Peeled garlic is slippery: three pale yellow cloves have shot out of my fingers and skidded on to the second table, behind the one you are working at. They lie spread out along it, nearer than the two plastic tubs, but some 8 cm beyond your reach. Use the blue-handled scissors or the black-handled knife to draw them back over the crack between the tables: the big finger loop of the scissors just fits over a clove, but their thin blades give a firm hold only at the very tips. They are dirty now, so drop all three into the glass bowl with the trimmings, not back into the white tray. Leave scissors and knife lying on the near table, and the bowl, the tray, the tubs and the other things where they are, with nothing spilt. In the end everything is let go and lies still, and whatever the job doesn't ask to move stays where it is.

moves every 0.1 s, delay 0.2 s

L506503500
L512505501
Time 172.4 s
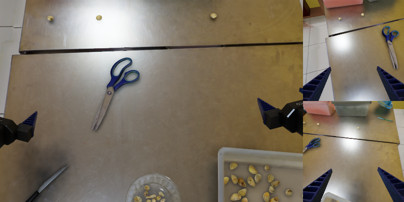C567 R574661324475561575596504529104e605659230 L419687323520558579597499476103e409675212

L529511502500500500483
L540516503499500500483
L552519503499501500475
L554520503500500500484
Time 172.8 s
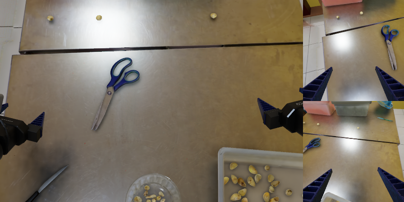C567 R574661324475561575596504529104e605659230 L428691324519559579597499477089e415678212

L556520503500500500477
L554519503499501500484e518505504
L548518502499501500481e508502505
L541518501499501501489
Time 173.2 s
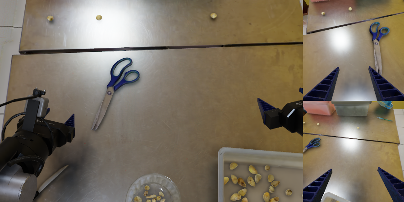C567 R574661324475561575596504529104e605659230 L449700326517559579598499479060e427682213

L533517501499501500488
L527515502500500499492e500500505
L515514501500500500494e489497505
L510513500
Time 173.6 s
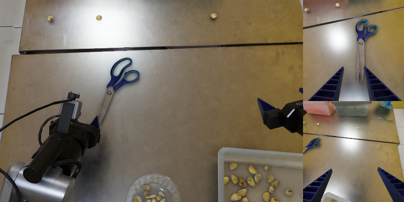C567 R574661324475561575596504529104e605659230 L462706326517560578598499480043e431683214

L503511500
L502509500e489497503
L500506499e488497504
hold
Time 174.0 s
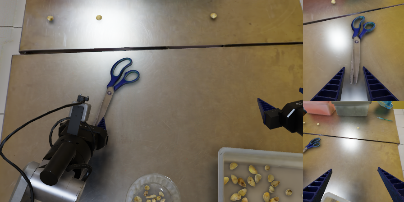C567 R574661324475561575596504529104e605659230 L464710327517560578598500478041e429682215

hold
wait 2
L502503506
L505507512
L507509514
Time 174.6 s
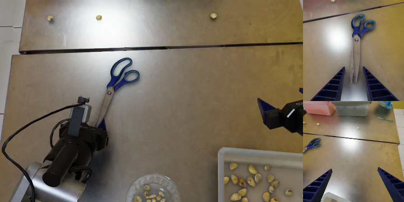C567 R574661324475561575596504529104e605659230 L464712327517560578598500478041e426682216

L507510513e496497517
L504508508e492496512
L500507502
L500506500
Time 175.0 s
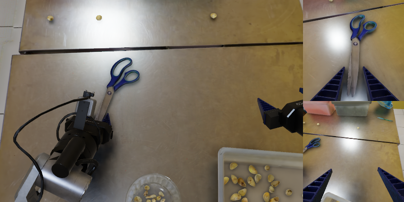C567 R574661324475561575596504529104e605659230 L467715332517560578598500478041e426681220

L499506499
L500503499499499500460
L500502499499499500460e495498503
L501500500500500499474e494498503
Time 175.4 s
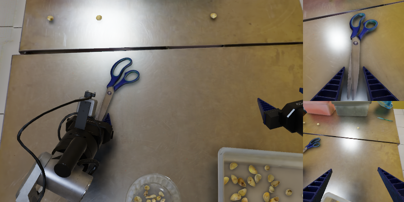C567 R574661324475561575596504529104e605659230 L467717332517560578598500478034e425681221

L500501500500501500478
L500501500500500500478
L499501500500500500478
L500498499
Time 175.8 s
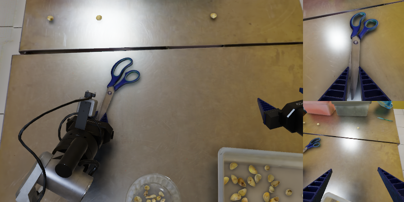C567 R574661324475561575596504529104e605659230 L467717332517560578598500478023e424680221

L500494499
L500487500
L501480501
L501474502
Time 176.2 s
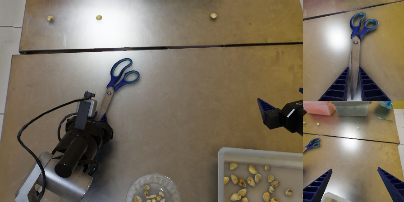C567 R574661324475561575596504529104e605659230 L466716332517561578598500479023e424680222

L501473502
L501482503
L501492502e495497505
L500498500e495498503
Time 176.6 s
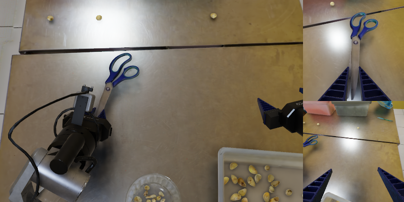C567 R574661324475561575596504529104e605659230 L467707332517560578598500478023e423680224

L501498501
L502497501
L502498501
hold
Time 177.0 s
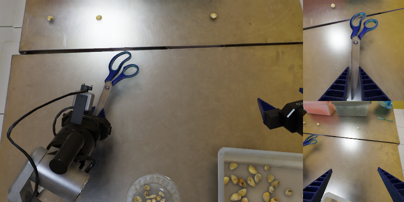C567 R574661324475561575596504529104e605659230 L466707332517560578598500479023e422679225

hold
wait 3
L495499504500499500490
L491499508500497500490
L482499515500495500490
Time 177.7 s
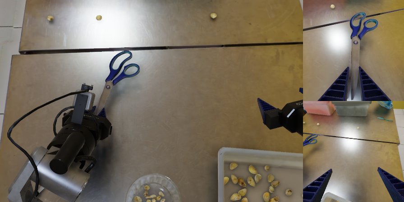C567 R574661324475561575596504529104e605659230 L466706332517560578598500478023e422679226

L477500519499494500490
L466499528499492500490
L459499534499490501490
L452498540500488501490
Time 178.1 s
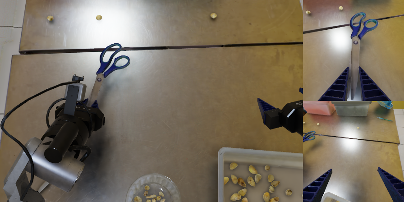C567 R574661324475561575596504529104e605659230 L459706339512560579599499485023e421678229

L451498542500487500490
L449498542499487500490
L450498542499487500490
L453498539499488500490
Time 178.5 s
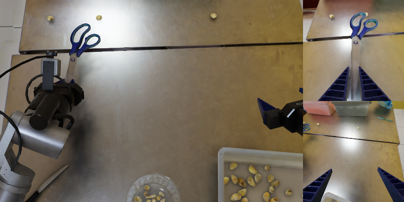C567 R574661324475561575596504529104e605659230 L440705355499561579600500502023e421673240

L457499536499489500490
L463499530500490500490
L467500526500491501490
L475501518499494501490
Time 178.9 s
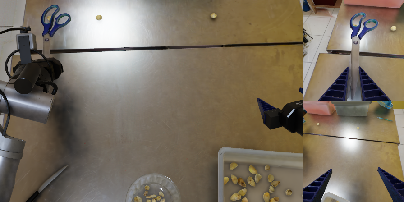C567 R574661324475561575596504529104e605659230 L422704370486561578598500518023e422666252

L481500514499496500490
L487501510499497500490
L489501508499497500490
L493501504
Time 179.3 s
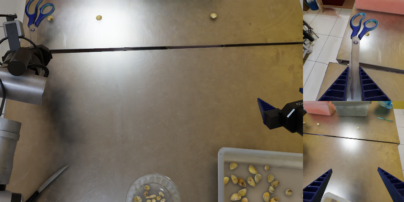C567 R574661324475561575596504529104e605659230 L413704378480561577597500525023e424660259

L497500501
hold
hold
hold
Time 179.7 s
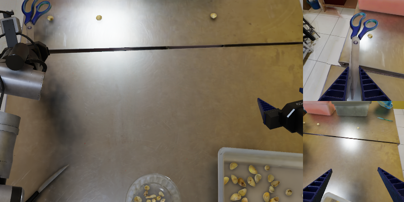C567 R574661324475561575596504529104e605659230 L411704379478562576596500527023e425658262

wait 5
L505511499
L510522498
L509525497
L503522498
L500516499
L502513499
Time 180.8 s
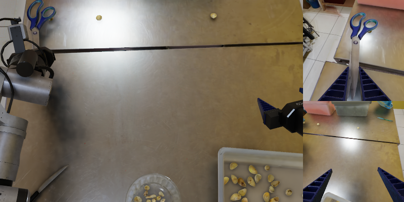C567 R574661324475561575596504529104e605659230 L413711379478562576596500527023e427659261

L502508499
L502506498
L504504490
L506502483
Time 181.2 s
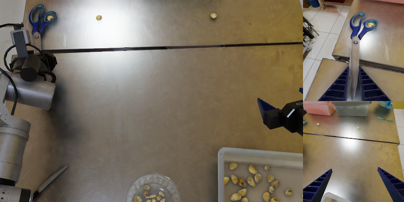C567 R574661324475561575596504529104e605659230 L414715378478562576596500528023e428660261

L511501474
L513501468
L512501472
L511500472
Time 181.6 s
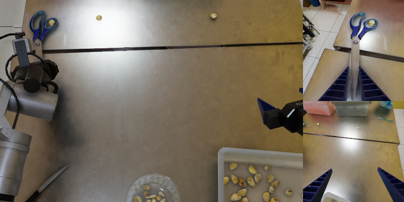C567 R574661324475561575596504529104e605659230 L416716370478562575596501528023e426666254

L512500468
L512501471
L512500471
L513499468
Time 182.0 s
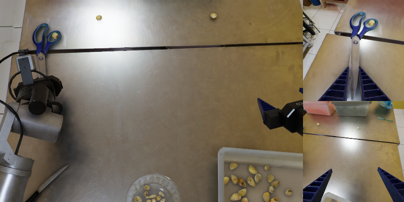C567 R574661324475561575596504529104e605659230 L420716358478562575596501528023e424673242

L512501472
L511500472
L512500468e494506472
L512501471e493504475
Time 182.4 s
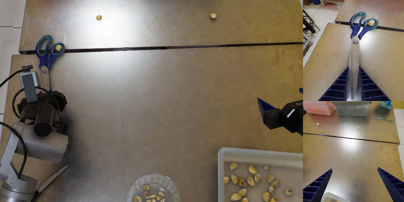C567 R574661324475561575596504529104e605659230 L424716347478562576596501528023e424678232

L509500476
L508499477
L507500481
L507500487
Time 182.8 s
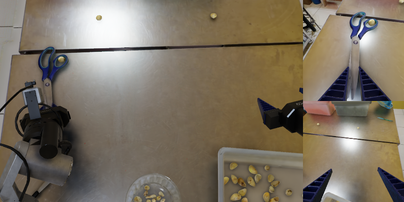C567 R574661324475561575596504529104e605659230 L428716334478562576596501528023e423680223

L503495496
L501490501e492496504
L500480503e490495508
L502475501
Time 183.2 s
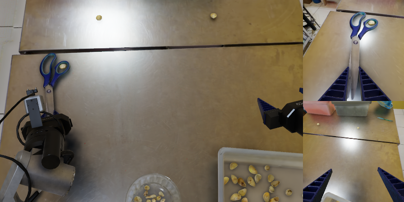C567 R574661324475561575596504529104e605659230 L429714332478562575596500528023e423680221

L502473501
L501474501
L501484501
L501493501
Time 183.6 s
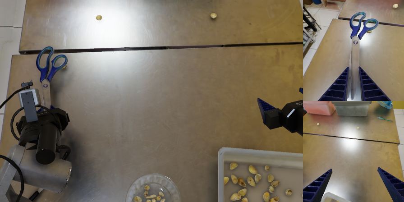C567 R574661324475561575596504529104e605659230 L430706332478562575596501528023e420679223

hold
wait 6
L502501504
L503501509501501500490
L507501518
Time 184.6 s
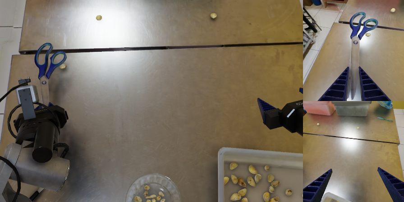C567 R574661324475561575596504529104e605659230 L430703333478562576596501527023e420678226

L510501524500502500490
L514501536500503500490
L516502543500503500490
L519502550499504500490
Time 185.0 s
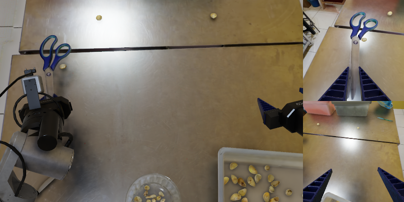C567 R574661324475561575596504529104e605659230 L433703341480561577597500525023e422677232

L520502553499504500490
L518501550500503500490
L517503545499503500490
L514503538499503500490
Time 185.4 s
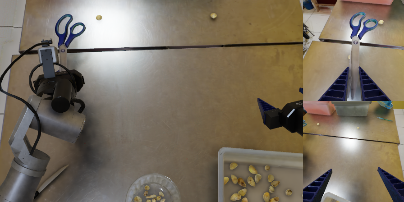C567 R574661324475561575596504529104e605659230 L441703364484561578598500520023e429670250

L512502533
L509503524499502500490e508479522
L507502519e505481517
L502501514
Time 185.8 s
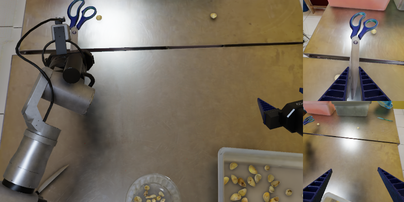C567 R574661324475561575596504529104e605659230 L445703376487562578599500516023e434662260

L504501510
L504502504
L502501501
L501502500
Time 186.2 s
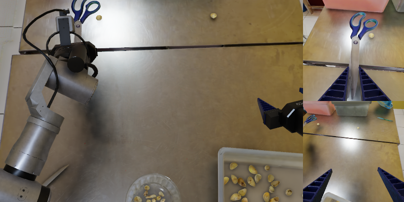C567 R574661324475561575596504529104e605659230 L447703382488562578599500516023e437657265

L501502500
hold
hold
hold
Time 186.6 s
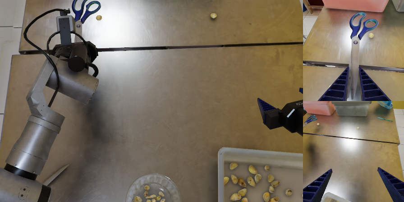C567 R574661324475561575596504529104e605659230 L447704382488562577599500516023e437657266

hold
L505510499
L511520498501501500490
L508524497
L501522498
L498517499
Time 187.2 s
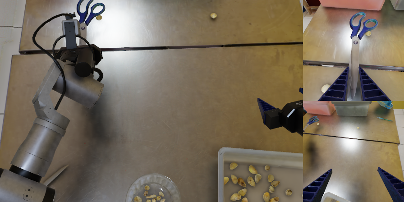C567 R574661324475561575596504529104e605659230 L450708382489561578599500515023e439657265

L500513499
L499508498e496498502
L499506497e494499500
L498502490
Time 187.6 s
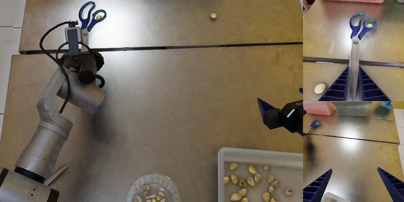C567 R574661324475561575596504529104e605659230 L450715381489561578599500515023e440658265

L501501482
L500502472
L500500466
L500500473
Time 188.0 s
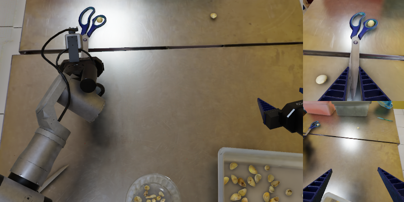C567 R574661324475561575596504529104e605659230 L450716374488561578599500515023e435663260

L501500473e483511481
L500499467e481512478
L500501472
L501500472
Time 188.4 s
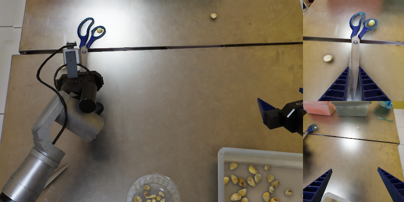C567 R574661324475561575596504529104e605659230 L450716362488561578599500515023e429669251

L500499467
L500502472
L500500473
L499499467
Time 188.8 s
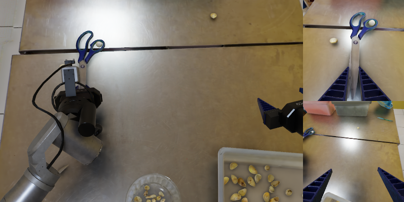C567 R574661324475561575596504529104e605659230 L451716350489561578599500515023e424674241

L500502471
L500506473
L499502475
L500500481
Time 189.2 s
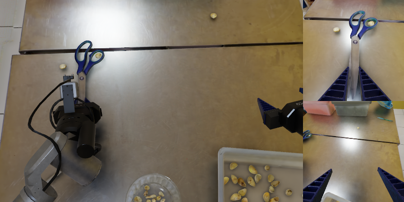C567 R574661324475561575596504529104e605659230 L451716340488561578599500515023e421676234

L499500487
L498495495
L499490500
L499481502
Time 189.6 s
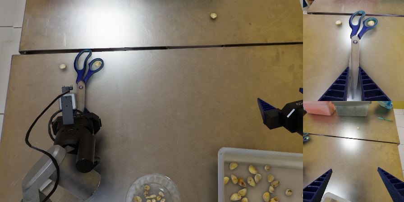C567 R574661324475561575596504529104e605659230 L451715334488561578599500515023e420677230

L499475501
L499473501e503499506
L500473501e504499507
L500484500
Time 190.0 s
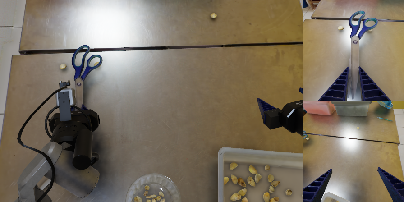C567 R574661324475561575596504529104e605659230 L451707334488561578599501514023e420676232

L500494501
hold
hold
L503501502
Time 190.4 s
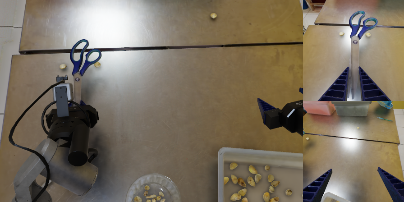C567 R574661324475561575596504529104e605659230 L451702335489561578599500515023e421676233

L507501504
L516502510499502500490
L523503514
L535504521500503500490
L543505526500504500490
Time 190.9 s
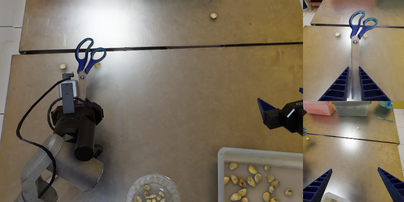C567 R574661324475561575596504529104e605659230 L457703338490562578599500513023e426676238

L548506529500504500490
L550506531500504501490
L547507529499504501490e527480534
L542506526499504500490e523477532
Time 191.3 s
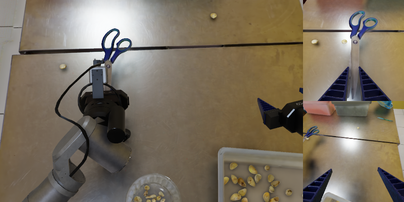C567 R574661324475561575596504529104e605659230 L474705349494562578600500508023e436673247

L533506523500503501490
L530508519500502501490
L521511514
L515512510500501501490e509484514
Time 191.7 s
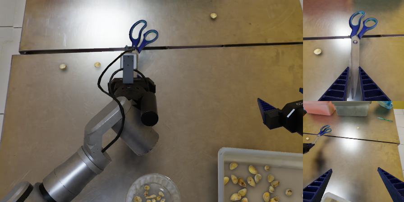C567 R574661324475561575596504529104e605659230 L492708360498562578600500503023e447665259

L506516505e500488511
L499515503
L498514500
L499510500
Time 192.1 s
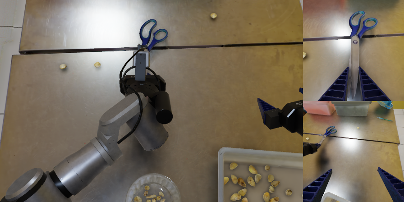C567 R574661324475561575596504529104e605659230 L496714363498562578600500502023e451661263

L500506500e496495505
L500504499e494493507
L498500501500501501518
L499501500500501500518
